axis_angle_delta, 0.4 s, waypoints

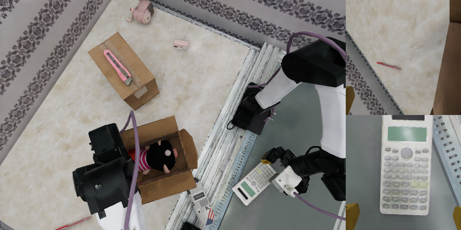R -163 -96 76, 17 39 -90, 92 -39 1, 92. L 329 152 227, 42 36 -83, -58 -59 -55, 92. Camera 171 6 767, 11 -17 -98, -89 -46 -2

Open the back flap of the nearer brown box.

right position: 0.0 0.0 0.0; rotation: -0.64 0.76 0.10 0.1; gripper: 9.2
left position: 2.1 2.6 0.2; rotation: -0.17 -0.94 0.30 2.1; gripper: 9.3
